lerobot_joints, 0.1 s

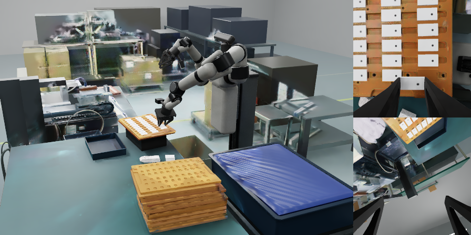R joints 47 69 126 -142 27 -41 -85, 278 -253 404, 76 3 -65, 31 86 40, 89. L joints -89 43 -99 -109 55 26 -21, 366 27 145, 10 -43 -90, -99 -12 -6, 34. Camera 923 1758 846, -33 -88 -34, -94 35 0
{"right_j1.pos": 47.4, "right_j2.pos": 69.4, "right_j3.pos": 125.8, "right_j4.pos": -141.8, "right_j5.pos": 26.9, "right_j6.pos": -40.6, "right_j7.pos": -85.4, "right_grip.pos": 99, "left_j1.pos": -88.9, "left_j2.pos": 43.3, "left_j3.pos": -99.2, "left_j4.pos": -109.3, "left_j5.pos": 55.4, "left_j6.pos": 26.3, "left_j7.pos": -20.9, "left_grip.pos": 37}

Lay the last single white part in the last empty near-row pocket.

{"right_j1.pos": 47.4, "right_j2.pos": 69.4, "right_j3.pos": 125.8, "right_j4.pos": -141.8, "right_j5.pos": 26.9, "right_j6.pos": -40.6, "right_j7.pos": -85.4, "right_grip.pos": 99, "left_j1.pos": -88.0, "left_j2.pos": 42.9, "left_j3.pos": -100.6, "left_j4.pos": -112.8, "left_j5.pos": 56.7, "left_j6.pos": 27.1, "left_j7.pos": -15.2, "left_grip.pos": 34}
